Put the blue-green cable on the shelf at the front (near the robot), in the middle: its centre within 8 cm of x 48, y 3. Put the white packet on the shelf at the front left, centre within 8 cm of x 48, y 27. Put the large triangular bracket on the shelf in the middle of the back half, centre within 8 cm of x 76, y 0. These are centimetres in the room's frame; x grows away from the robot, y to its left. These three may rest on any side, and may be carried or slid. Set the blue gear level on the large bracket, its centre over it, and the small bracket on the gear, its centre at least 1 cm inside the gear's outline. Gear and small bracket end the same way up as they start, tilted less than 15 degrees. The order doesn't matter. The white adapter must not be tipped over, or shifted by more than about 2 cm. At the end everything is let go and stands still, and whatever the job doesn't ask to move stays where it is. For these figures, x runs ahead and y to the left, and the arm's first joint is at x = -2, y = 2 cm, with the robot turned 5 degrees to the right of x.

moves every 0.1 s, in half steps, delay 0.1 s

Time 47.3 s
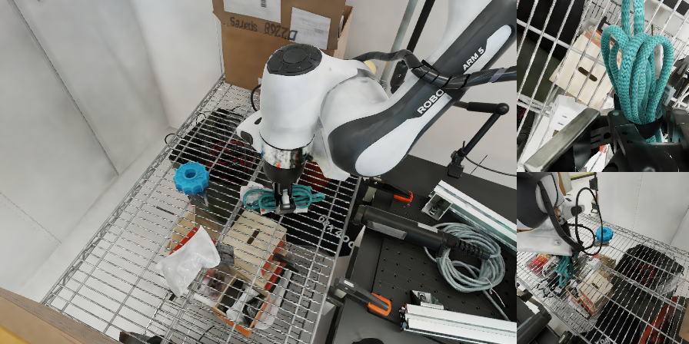C553 R513651341500600497513497401034e600508344

R525560468506494500490
R517562483
R511550488501500502490
R503542492
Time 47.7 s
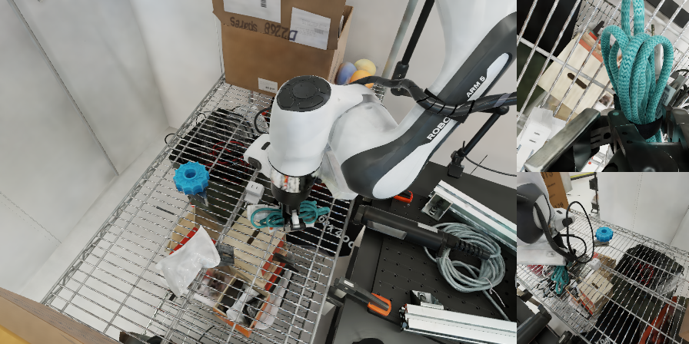C553 R517659337501600499517498402034e597511344

R499534496
R496530498
R495526497
R496524495
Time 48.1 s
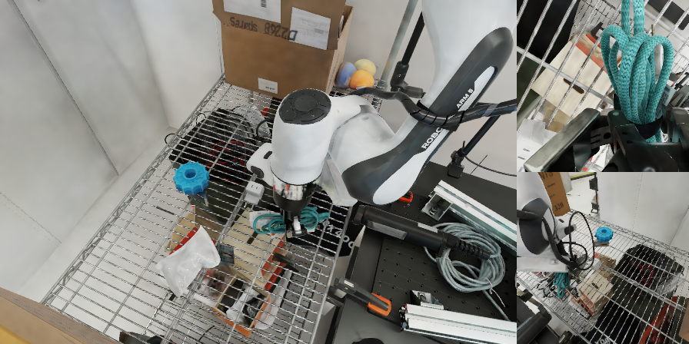C553 R517664337501600498518498402034e595514346

R496518495
R496518495
R496518495
R496516495
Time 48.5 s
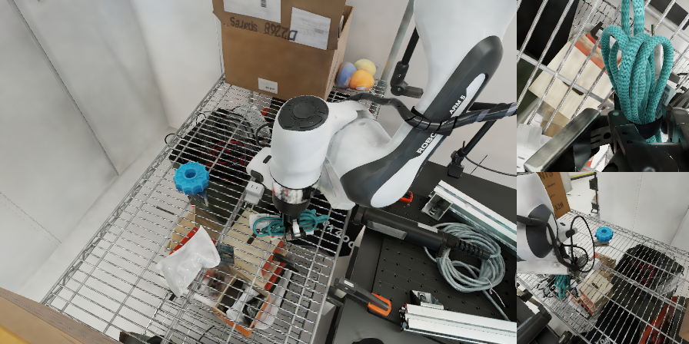C553 R517666337501600498518498402034e593516347

R498512494
R498508494
R498504494
R499502496
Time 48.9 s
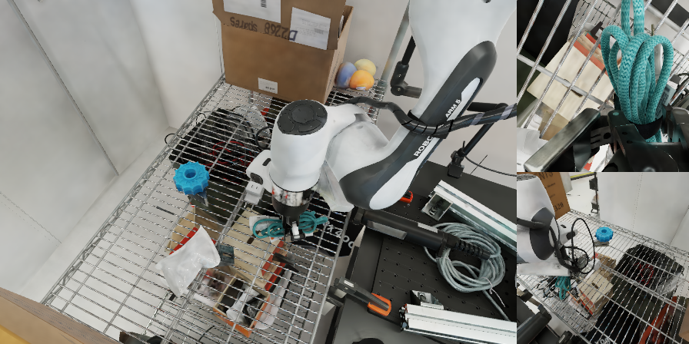C553 R517668337501600498518498402034e592517347

R499500496503504503538
R499500496503504503537
R499500496501504502537
R502500496502502499530
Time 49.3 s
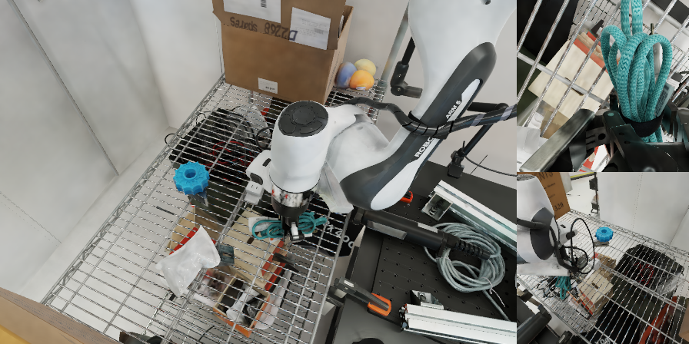C553 R516668336500600499516499401055e592517347

R503500497502502499520
R504500499502500499511
R506500500
R504500502
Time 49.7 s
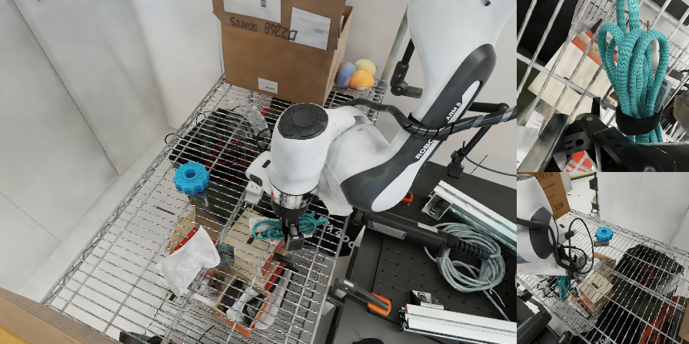C553 R516668336500600499516499401071e592517347

R504500502
R504498502
R503498500
R503498500
R503498500
R503498500
R503498500
R503498500
R503498500
R503498500
R503498500
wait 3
R502472499500500500517
R502446499500500500517
R488410495500496500515
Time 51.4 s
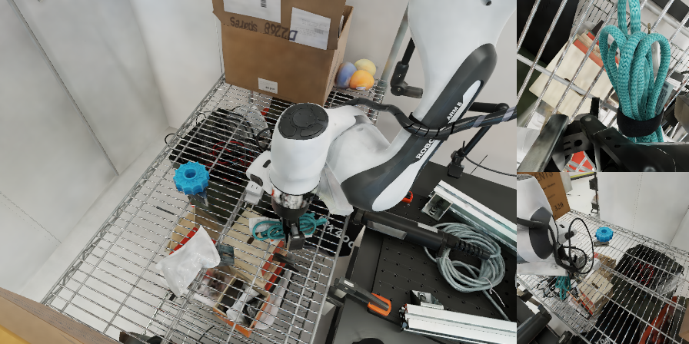C553 R516667336500600500516500401083e593515346

R477384491497492500505
R456404485497484500500
R439436481497480500500
R425470474497478500500
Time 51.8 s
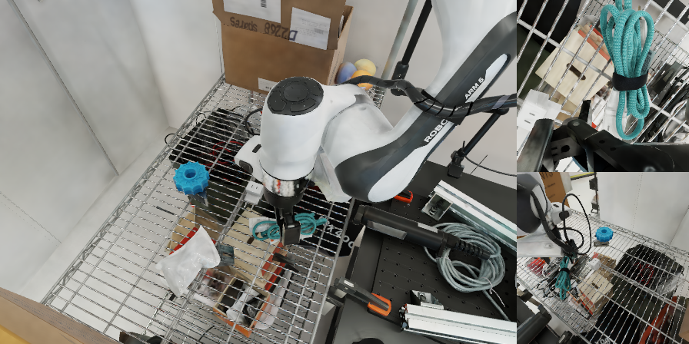C553 R510652334500600502522501403088e595510342

R410494472494476500500
R397508469493476501500
R389516466490478501500
R386524465489478499500
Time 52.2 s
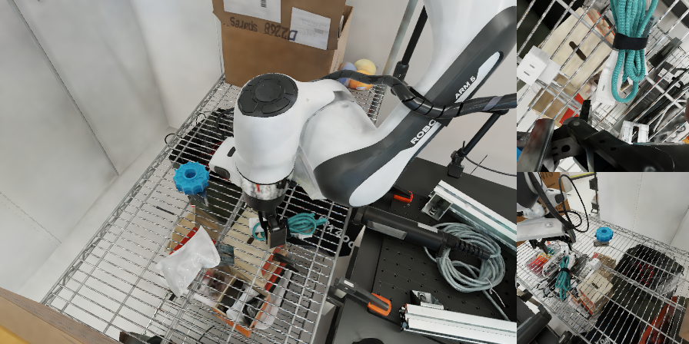C553 R500649330500600504534504406088e591512340

R383530468489478499500
R383532468489478499500
R385536470489476499500
R387540473490476498500
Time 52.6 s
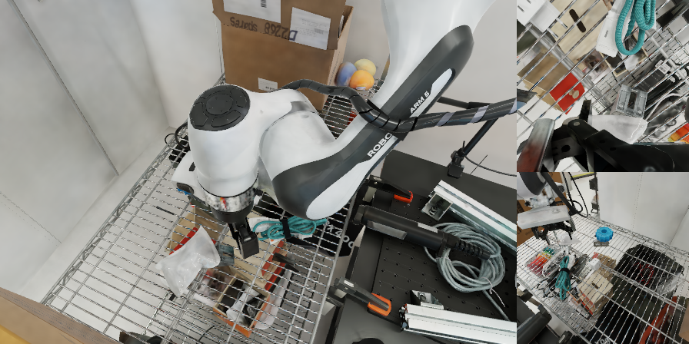C553 R486650325500600503546503411088e583519340

R394542477492478499500
R415540486492486499500
R427540491492488499500
R435538498493490498500
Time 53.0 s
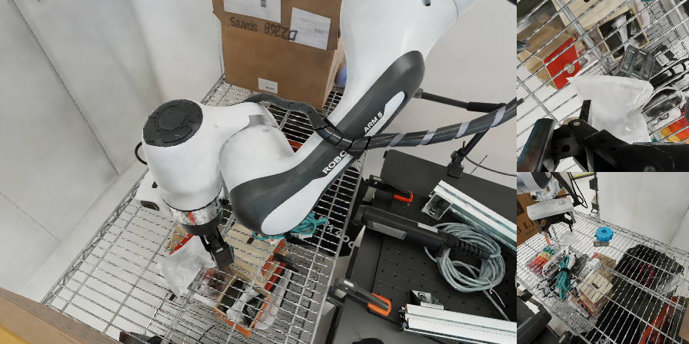C553 R473652320500600502555501416088e575528338

R441534498494490500500
R446532499494492500500
R453532501494492500500
R460530502496494498500
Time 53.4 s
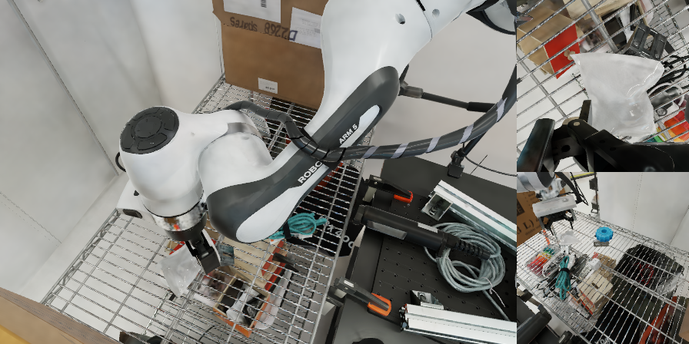C553 R468654319500600501559501419088e572532337

R464530504496494498500
R465530506496496498500
R467528504496496498500
R468528506
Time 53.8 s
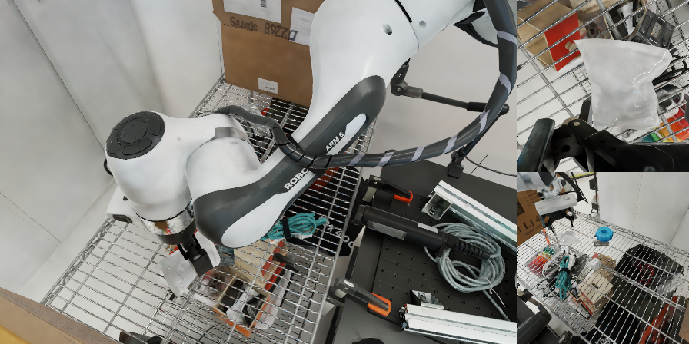C553 R465654318500600501561501421088e570535336

R474528506
R481528508
R485526510
R488526510
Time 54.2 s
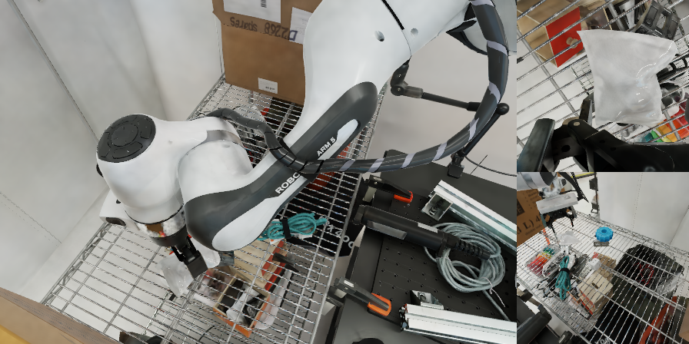C553 R463655317500600501561501421088e569537335

R489524512
R489524512
R491522508
R493516504
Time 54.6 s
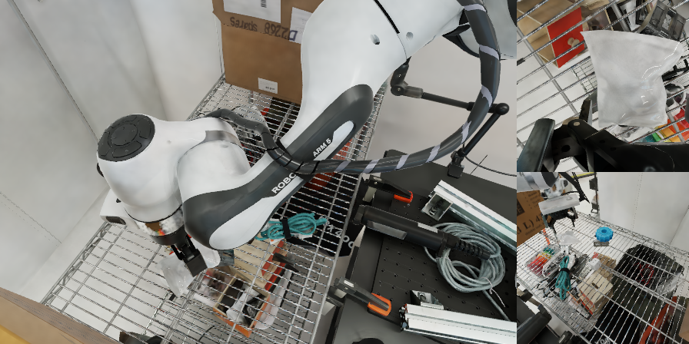C553 R462657319501600501561500421088e568539336

R496508498
R497500497
R500494497
R502494499
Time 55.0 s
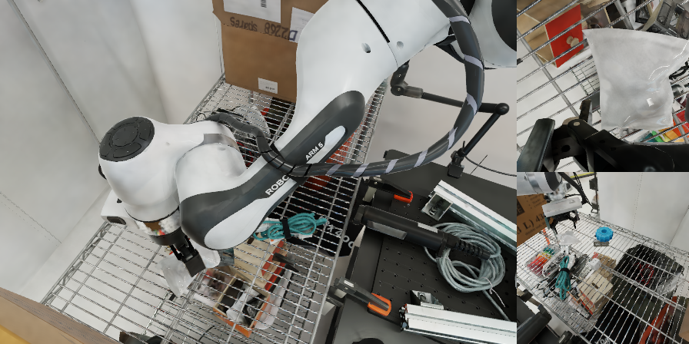C553 R461658319501600499561499421088e568541336

R503494500
R504496502
R504496502
R504496502
R504496502
R504496502
R504496502
R504496502
R504496502
R506498500
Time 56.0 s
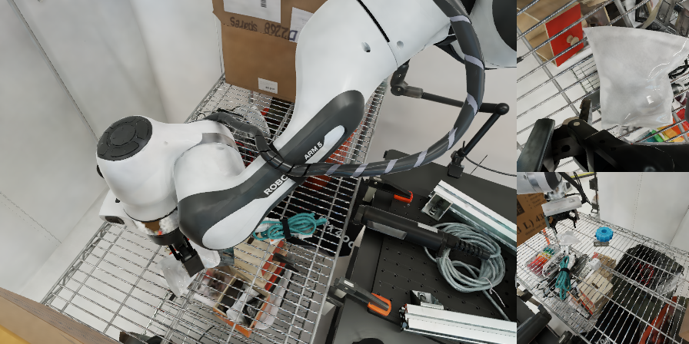C553 R461658319501600499561499421088e567541335

R504500499
R504500499
R504502499
R504500499
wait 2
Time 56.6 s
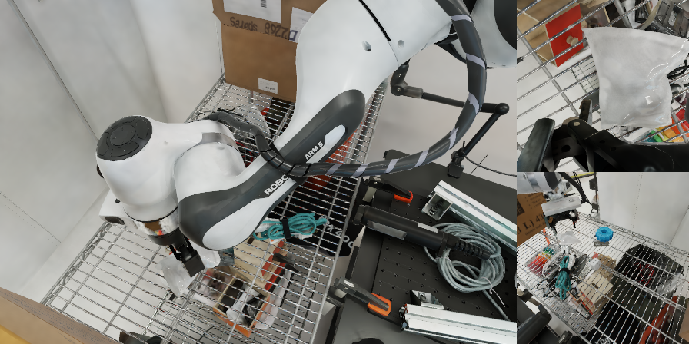C553 R462658319501600499561499421088e568540335

hold
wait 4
R500516497498498501500
R502528496
R500542494
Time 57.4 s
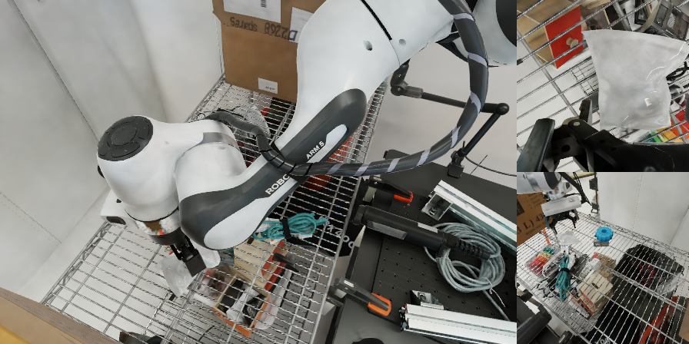C553 R463658319502600500562499421088e568540336

R495550494
R489558493
R485562492
R482564491
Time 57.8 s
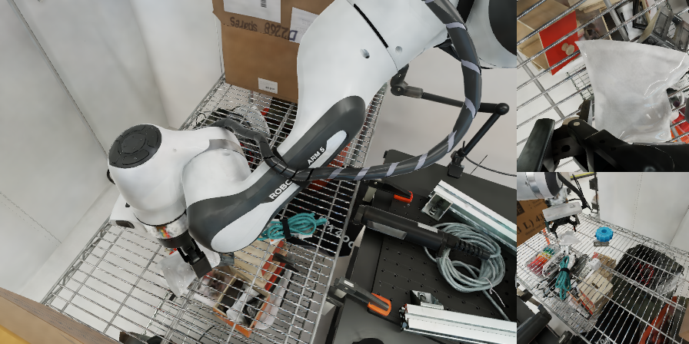C553 R465664319503600499561497421088e567542336

R478564493501498504500
R474554494502498506500
R471546496502498506500
R468534496502498506500
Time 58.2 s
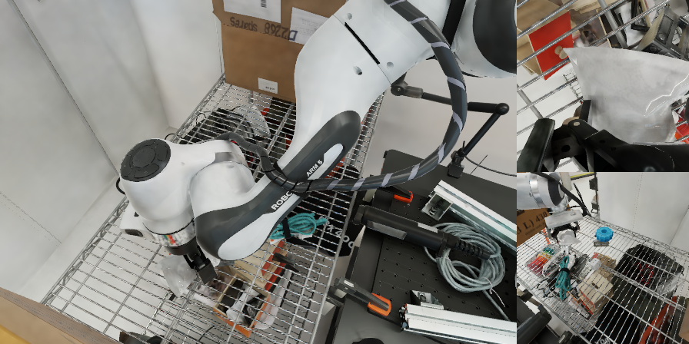C553 R466670319503600499562497422088e566545336

R469526498
R469522498
R471520496
R472520498
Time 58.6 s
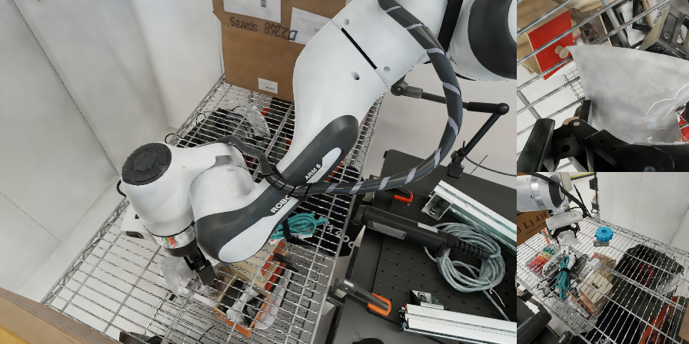C553 R466671319503600499562497422088e566546336

R472520498
R475520498
R480514498
R487508500500502503460
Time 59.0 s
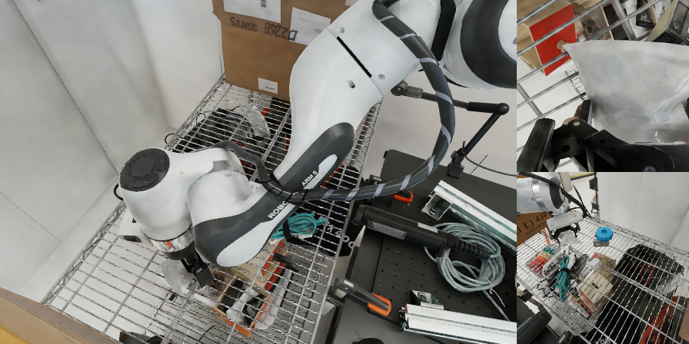C553 R463673318501600500563499422088e565548335

R493500504498502501460
R497494505500502500460
R506502498499502498460
R507502496499500498460
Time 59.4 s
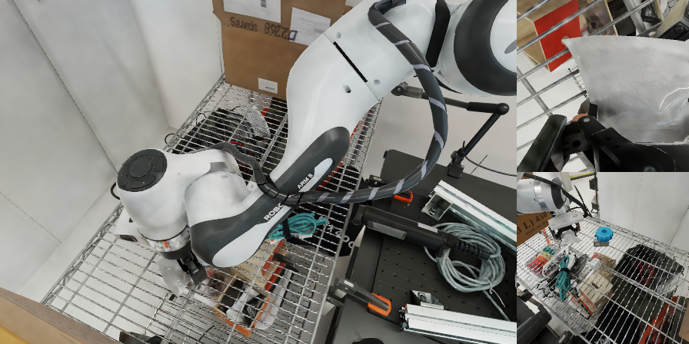C553 R461673319500600500563500422075e564550335

R507502496499500498460
R507502496499500498460
R507502496
R507502496
R507502496
R507502496
R507476496
R507450496
R509426498
R510402499
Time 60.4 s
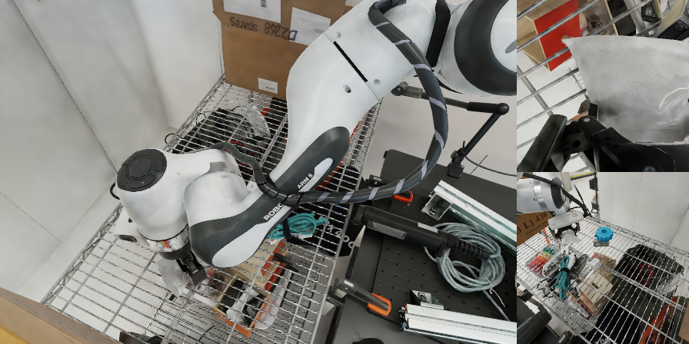C553 R460671318499600500563500422075e565549334

R517414501
R525434502
R533458498499500493490
R537474494499500493490
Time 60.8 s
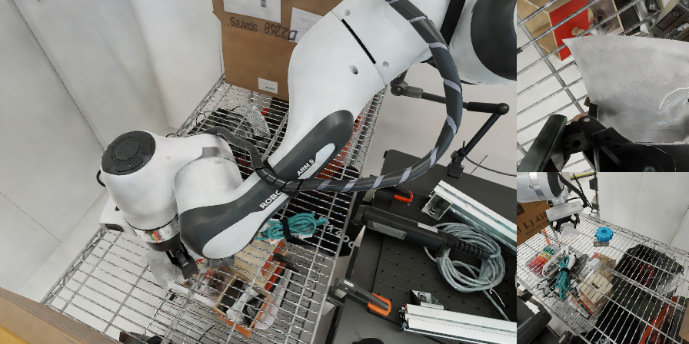C553 R458663319498600500562502422075e565545335

R537478494498500494490
R536478496498500494490
R531478497498500494490
R525482495
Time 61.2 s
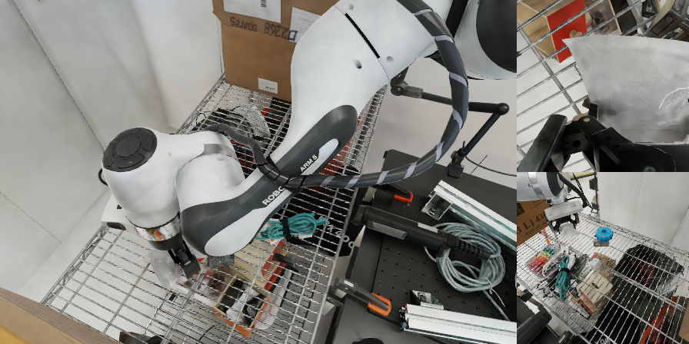C553 R460662319499600499562500421075e566543335

R518490493
R509498492
R502504493
R497506497
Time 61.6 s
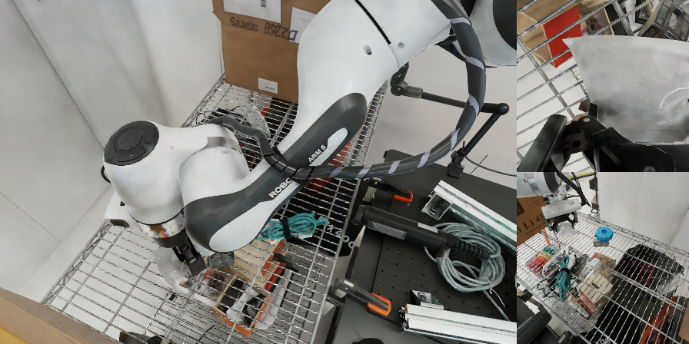C553 R463660318501600499562499422075e568540336

R493506501
R491504502
R491504502
R491504502
R491504502
R491504502
R493504501
R493504501
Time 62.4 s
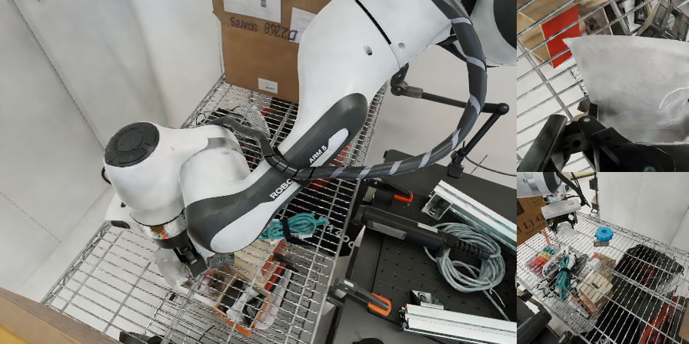C553 R463660318501600499562499422075e568540336

R494506500
R496506498
R496504498
R497502497
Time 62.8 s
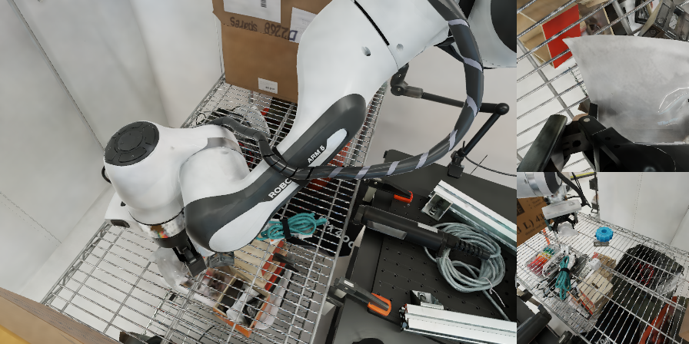C553 R462661319501600499562499421075e568541336

hold
R497498497
R497498497
hold
hold
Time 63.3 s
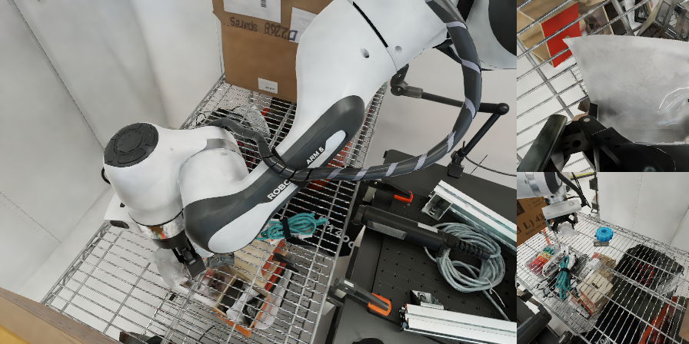C553 R462661318501600499562499421075e567541336

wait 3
R516488491500502500490
R533476477500506500490
R556478460500510500490
R578484447501516502490
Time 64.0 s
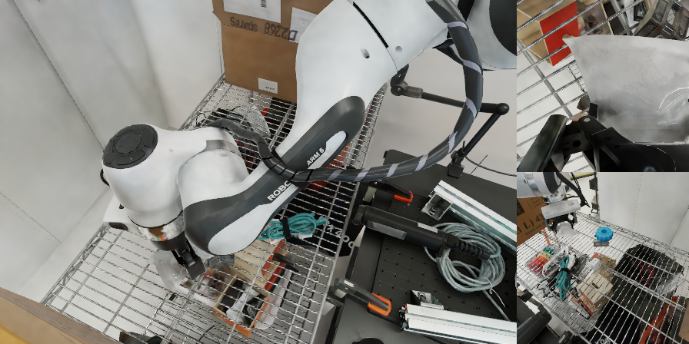C553 R463660315501600498561498421075e568540335

R597488441503518500490
R590490458503516500490
R594492462504516499490
R595494464506518500490
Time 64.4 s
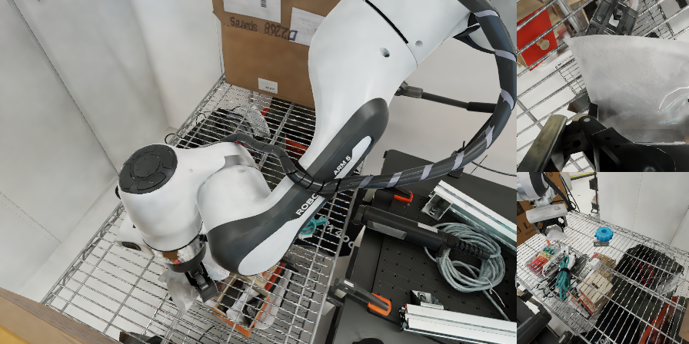C553 R472661306501600497556497417075e570535335

R601496458504520502490
R586494469505516503490
R589496469507516502490
R593496468507518502490
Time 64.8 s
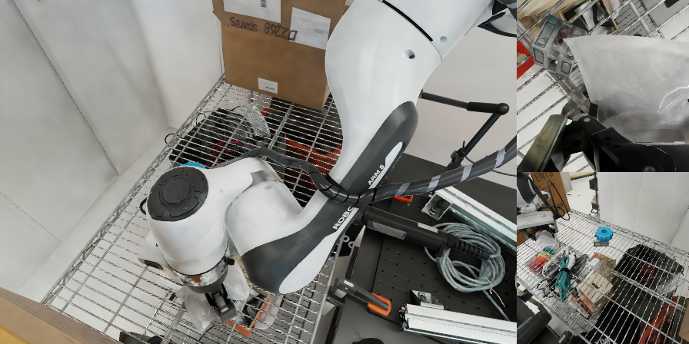C553 R481662298501600497550497414075e572530334

R599498463507520502490
R584494473507516502490
R581500475507516502490
R574502479507514502490
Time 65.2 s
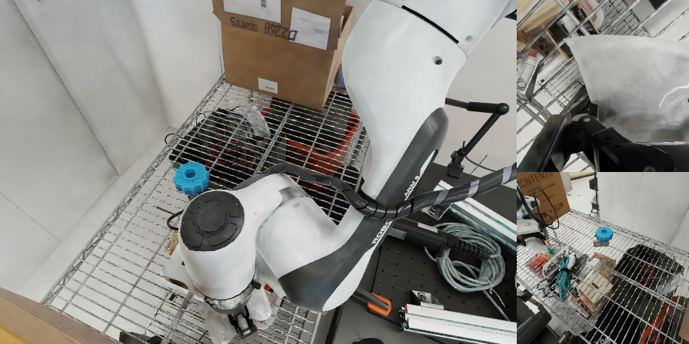C553 R491663291502600496544496410075e573526333

R568506479507514502490
R559504483505512503490
R546508492505510503490
R536512499505508503490
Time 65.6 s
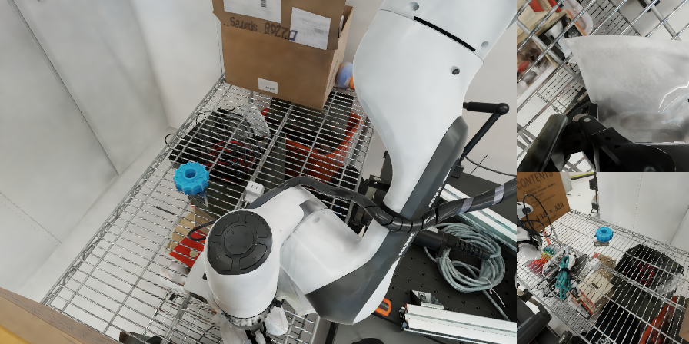C553 R498666286502600497540496409075e573524331

R528514505505508503490
R524514503505508503490
R523512502505506503490
R520508499504506502490
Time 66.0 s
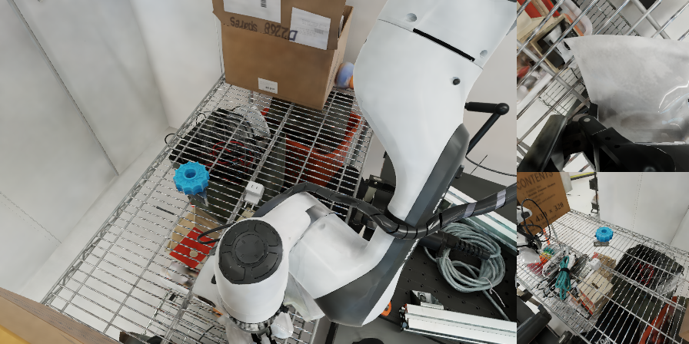C553 R499669287501600498539498408075e572524330

R517510499
R516514500
R516516500
R513514500
